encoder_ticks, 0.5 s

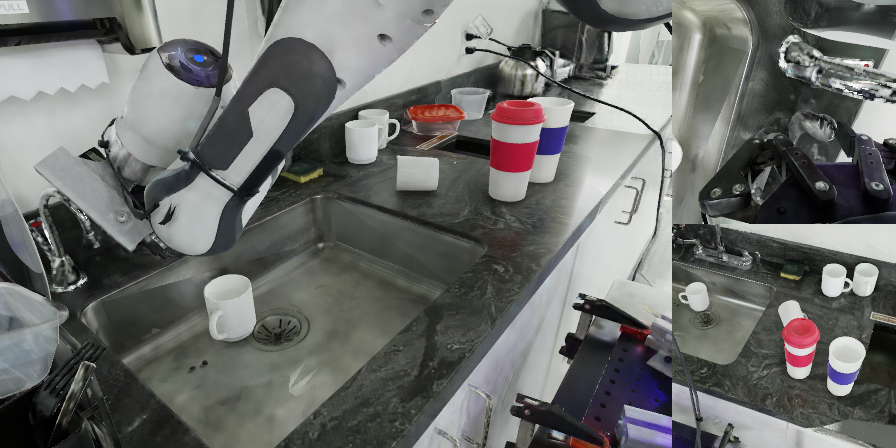R joints 53 49 -31 -95 12 181 97, 767 350 95, 73 9 -68, 63 31 71, 51. Camera 113 582 384, 59 -66 -46, -76 -65 -4
2653,2601,1692,969,2187,4107,3148,51

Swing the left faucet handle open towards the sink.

2655,2597,1692,966,2190,4107,3136,50
